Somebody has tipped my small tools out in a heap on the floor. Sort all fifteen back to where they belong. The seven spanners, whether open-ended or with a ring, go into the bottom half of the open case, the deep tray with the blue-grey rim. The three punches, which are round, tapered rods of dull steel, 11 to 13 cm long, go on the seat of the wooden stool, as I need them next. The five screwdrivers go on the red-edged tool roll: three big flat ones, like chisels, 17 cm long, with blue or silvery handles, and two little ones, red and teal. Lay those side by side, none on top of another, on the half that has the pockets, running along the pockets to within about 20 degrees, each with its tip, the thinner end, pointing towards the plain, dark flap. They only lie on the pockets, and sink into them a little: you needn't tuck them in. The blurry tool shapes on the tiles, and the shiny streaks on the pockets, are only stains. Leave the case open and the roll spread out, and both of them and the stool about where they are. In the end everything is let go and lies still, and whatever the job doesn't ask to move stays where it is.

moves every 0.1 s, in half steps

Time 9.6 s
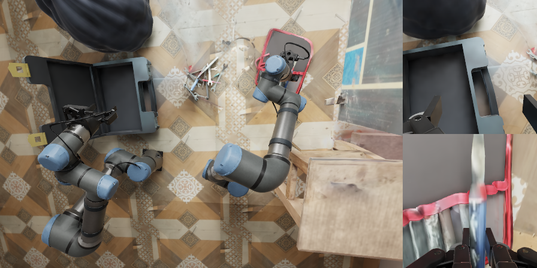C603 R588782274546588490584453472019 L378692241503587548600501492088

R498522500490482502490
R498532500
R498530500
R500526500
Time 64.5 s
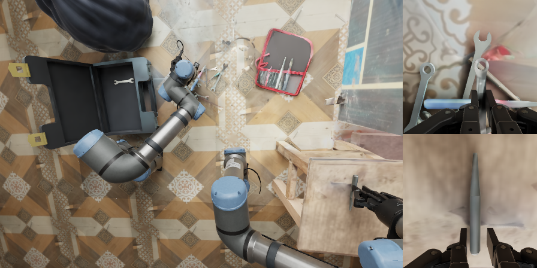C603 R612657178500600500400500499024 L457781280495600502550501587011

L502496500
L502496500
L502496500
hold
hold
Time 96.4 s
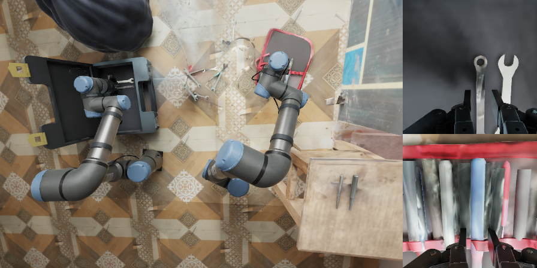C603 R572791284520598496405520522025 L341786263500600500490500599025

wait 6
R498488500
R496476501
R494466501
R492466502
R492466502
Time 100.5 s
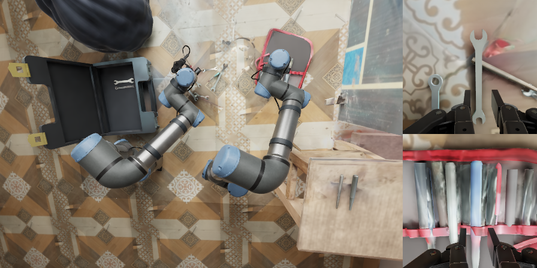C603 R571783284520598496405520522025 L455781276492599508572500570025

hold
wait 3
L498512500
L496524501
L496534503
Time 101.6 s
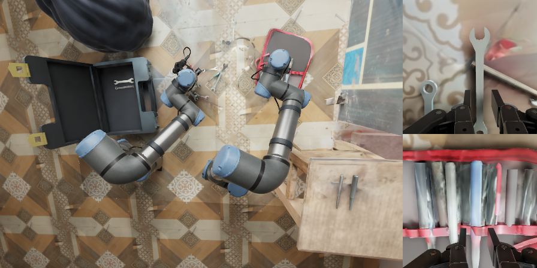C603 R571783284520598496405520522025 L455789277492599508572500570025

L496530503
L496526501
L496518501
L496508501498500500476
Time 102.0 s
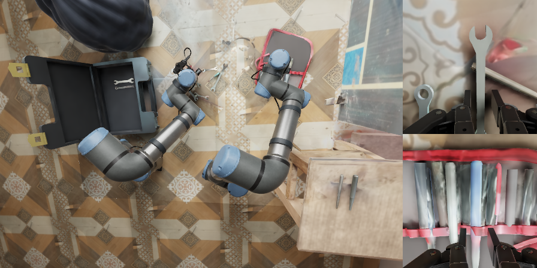C603 R571783284520598496405520522025 L455793277492599508572500570024

L496504501498500500476
L498502500500500500477
L500502502500500500492
L498502500500500500492
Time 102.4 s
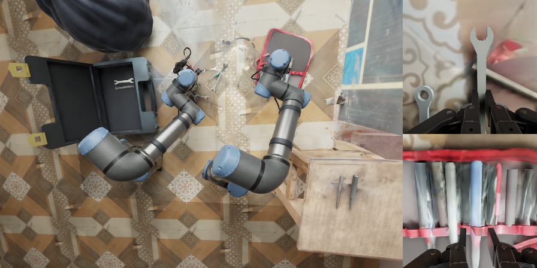C603 R571783284520598496405520522025 L455793277492599508572500570009

L498502500498500500492
hold
hold
hold
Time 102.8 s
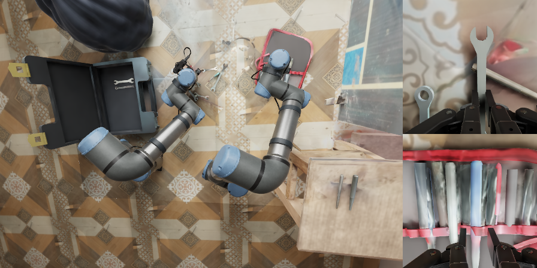C603 R571783284520598496405520522025 L454793277492599508572501570009

hold
L500490500
L502478498
L502466498
L504462501
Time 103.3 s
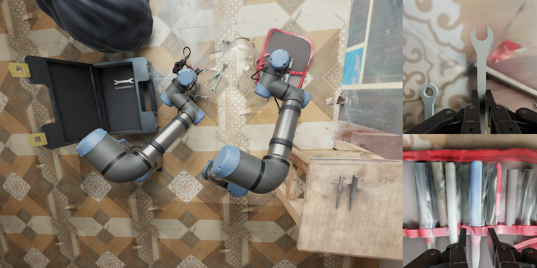C603 R571783284520598496405520522025 L454790276491599507572501570009

L504462501
L504464501
L504476499
L504488501
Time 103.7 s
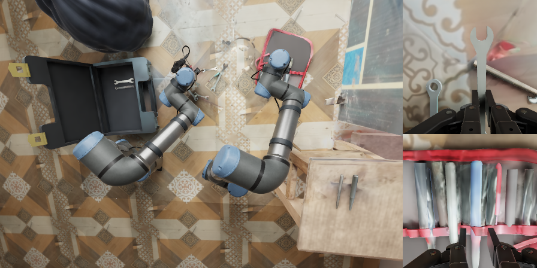C603 R571783284520598496405520522025 L454785276491599507572501570009

L504496501
L502496502
L502496502
L502496502
L502496500
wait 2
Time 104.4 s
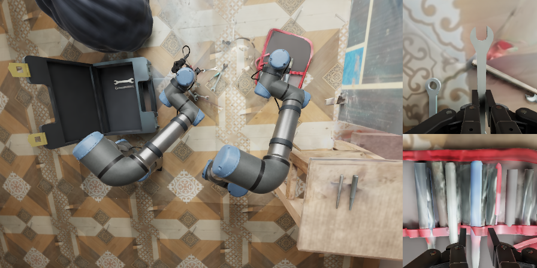C603 R571783284520598496405520522025 L455784277492599507572501570009

hold
hold
L482494504500496500492
L435476513500486498492
L364450524499472496492
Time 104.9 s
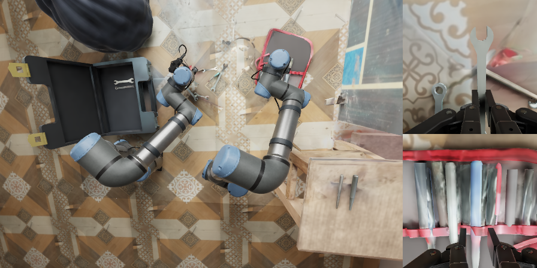C603 R571783284520598496405520522025 L452783277492599507570501571009

L297426525497458495492
L249412510497448495492
L223404485496440493492
L217404452496438493492
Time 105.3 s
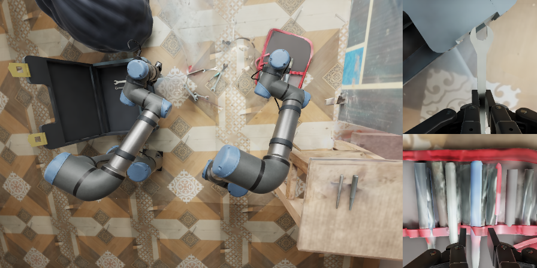C603 R571783284520598496405520522025 L404766278494600503541500591009

L229410425496438493492
L258422405496442493492
L302436400499450494492
L353450410501460494492
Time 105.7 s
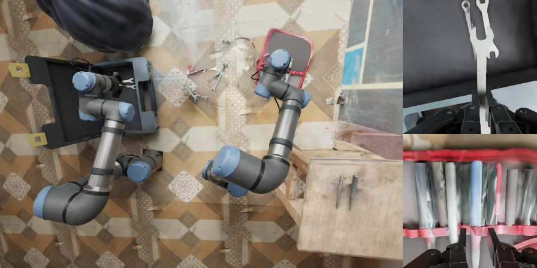C603 R571783284520598496405520522025 L363753262499600500508500600009

L412470438501474496492
L459488472500488498492
L491498494
hold
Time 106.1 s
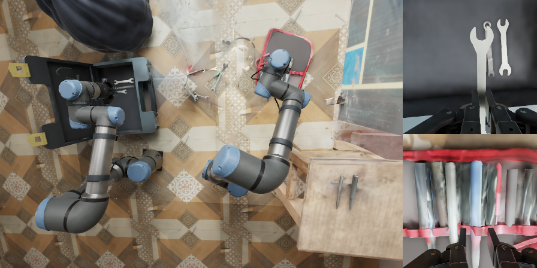C603 R571783284520598496405520522025 L355750256500600500500500600009

hold
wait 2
L496518503
L489564508500496500492
L480622510500490500492
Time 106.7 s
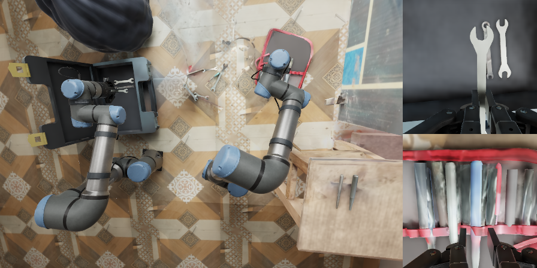C603 R571783284520598496405520522025 L354756258500600500499500600009

L470664504500486500492
L469672490500486500492
L471650479500488500492
L481602477498492500492
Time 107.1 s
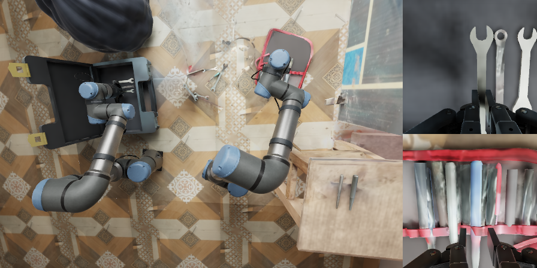C603 R571783284520598496405520522025 L349784256500600500491500600009

L489548488
L497512495
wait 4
L498508498
L500514500
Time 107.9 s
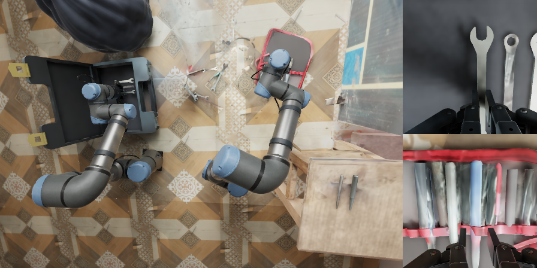C603 R571783284520598496405520522025 L349788255500600499490500600009

L500520500
L500518500
L500516498
L502510498500500500514
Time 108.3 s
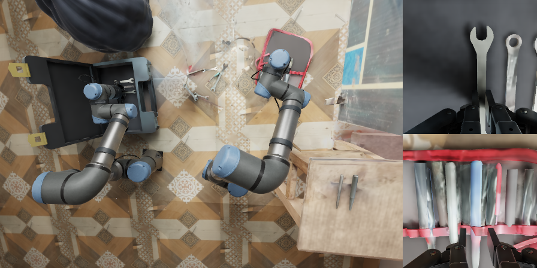C603 R571783284520598496405520522025 L348791255500600500490500600009

L502504498500500500509
L500502498500500500509
hold
hold
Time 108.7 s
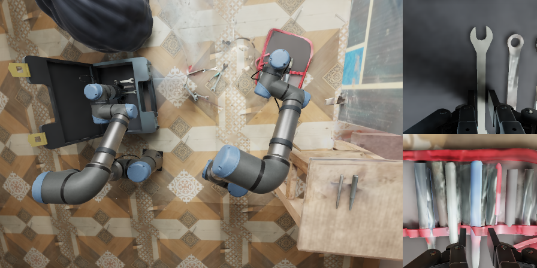C603 R571783284520598496405520522025 L348791255500600500490500600018

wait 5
L500488500500500500508
L500476500500500500508
L500466502500500500507
L501468504
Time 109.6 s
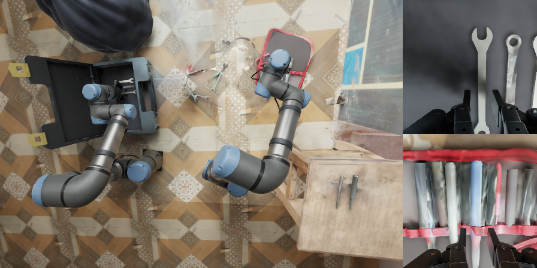C603 R571783284520598496405520522025 L348788255500600499490501600026

L501480504
L500490502
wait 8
R496500503
R485500507500504500500
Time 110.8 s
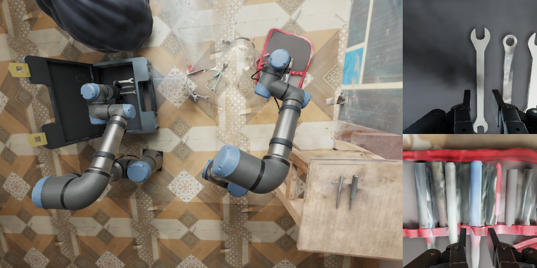C603 R570783285520598496405520522025 L348786255500600500490500600026

R466500513502510502500
R447502519504516501500
R429502523507518503500
R414502528507522503500
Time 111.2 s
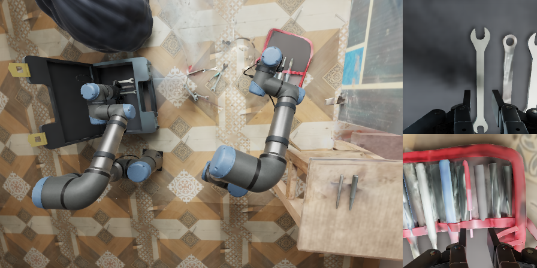C603 R560783288519598497407519531025 L348786255500600500490500600026

R400500529509526504500
R386500530509530506500
R375500526509532506500
R364500524507534507500
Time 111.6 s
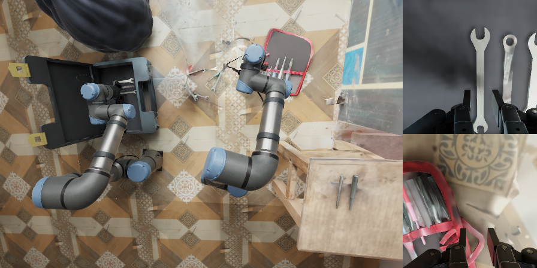C603 R540782293515599500414513549025 L348786255500600500490500600026

R357500519507536507500
R352500514508538509500
R349500508506540509500
R347500501506540509500
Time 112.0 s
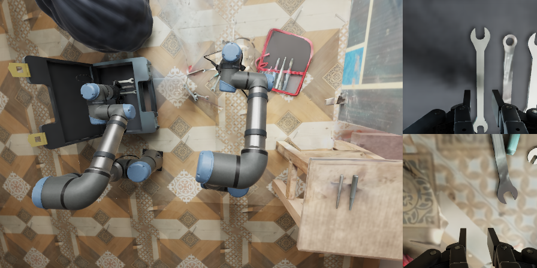C603 R513782295510599501428507569025 L348786255500600500490500600026

R348500494504538509500
R351500488504538507500
R356498485502536508500
R363498479502536508500
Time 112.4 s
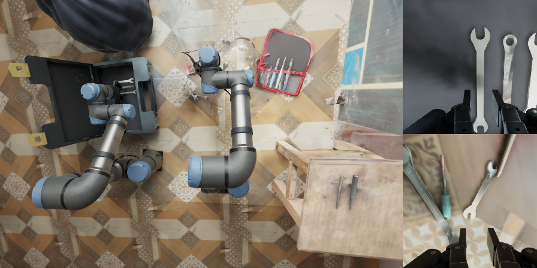C603 R486782293506600502445502584025 L348786255500600500490500600026

R372498475500532508500
R384500473499530506500
R396500472499526504500
R413500475499522504500
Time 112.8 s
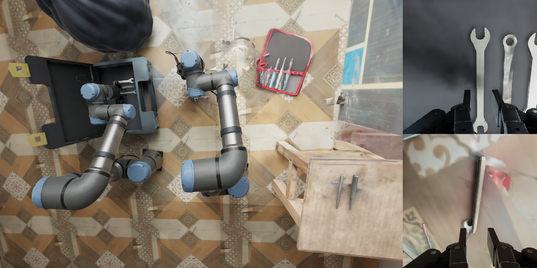C603 R468781289502600501460500592025 L348786255500600500490500600026

R428500478499518504500
R448500484498514502500
R469502488498510502500
R487502495
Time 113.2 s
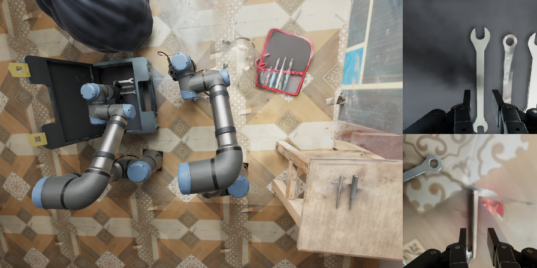C603 R457781286500600500469500595025 L348786255500600500490500600026

R498502498
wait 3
R500514500
R500526500
R500536500
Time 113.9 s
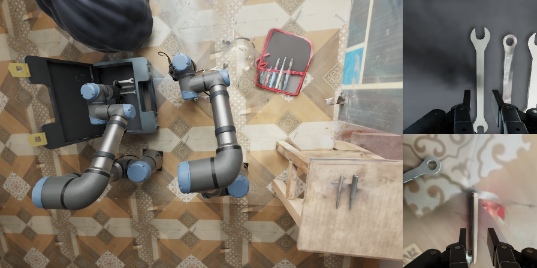C603 R457784286500600500469500595025 L348786255500600500490500600026

R500534498
R500534498
R500534498
R500532498500498498500
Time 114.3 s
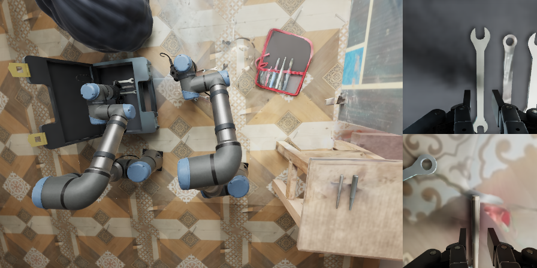C603 R457789286500600500469500595025 L348786255500600500490500600026

R500530498
R500526498
R500518498500500500475
R500508500500500500475
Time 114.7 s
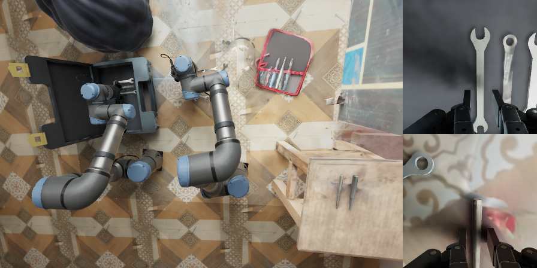C603 R457793286500600500469500595017 L348786255500600500490500600026

R500502500500500500475
R500502500500500500490
R500502498500500500491
R500502498500500500491
hold
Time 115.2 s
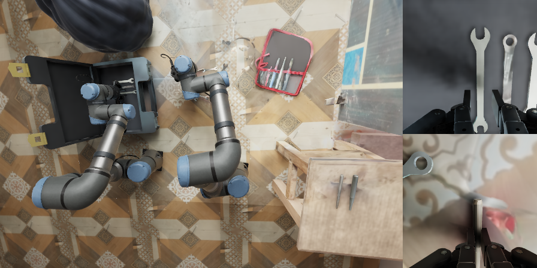C603 R457793286500600500469500595009 L348786255500600500490500600026

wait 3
R500490498
R500478498
R500466500
R498460502
R500462502
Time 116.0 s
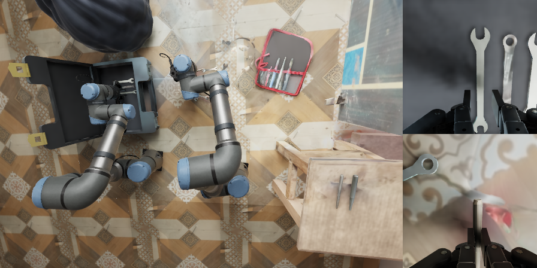C603 R457788285500600500469500595009 L348786255500600500490500600026

R500464500
R500476502
R498486502
R498496502
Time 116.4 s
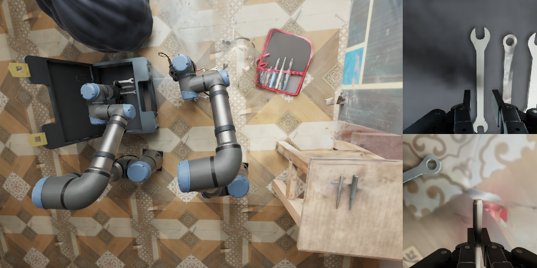C603 R457785285500600500469500595009 L348786255500600500490500600026

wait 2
R511488506500502500491
R541462520500508500491
R591422536500518500491
R643380548500530500491
R689342547500538500491
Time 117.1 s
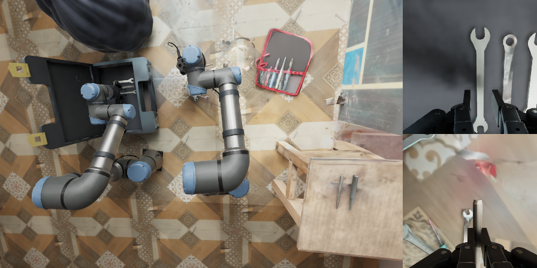C603 R474770292501600499481501598009 L348786255500600500490500600026

R728312535500546500491
R657370517502532500491
R673356495502536500491
R701328465500542500491
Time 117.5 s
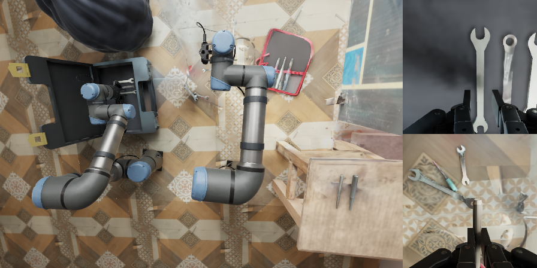C603 R507743294500600500504500600009 L348786255500600500490500600026

R683342469500538500491
R677340437500540500491
R684324399500546500491
R667338409502540500491
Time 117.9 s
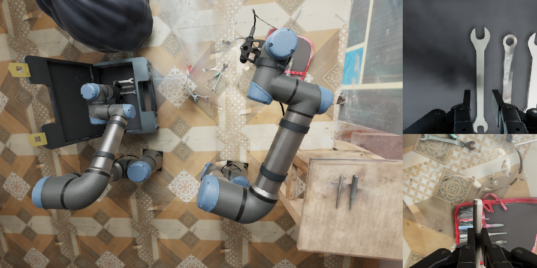C603 R538715284500600499528501596009 L348786255500600500490500600026

R644346385502540500491
R634340354500544500491
R620354367500540500491
R586368360500536500491
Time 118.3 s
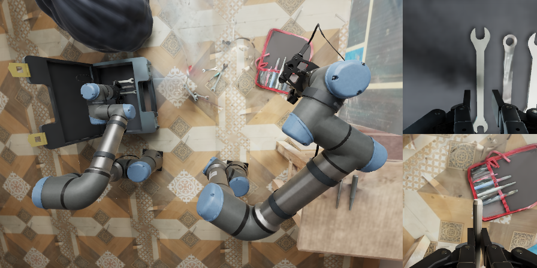C603 R564686260500600500553500585009 L348786255500600500490500600026

R568374343500538500491
R574336291502552500491
R535366313500546500491
R512394347500536500491
